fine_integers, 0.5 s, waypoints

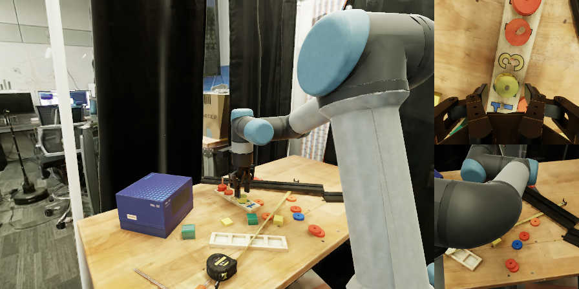R 583 -147 54, -1 0 -100, 10 -100 0, 51. Camera 52 474 444, 71 -66 -25, -69 -73 -3
58348,-14671,5354,-31373,-1536,138,5121

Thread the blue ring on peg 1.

58394,-14716,5936,-31415,-1527,206,5133
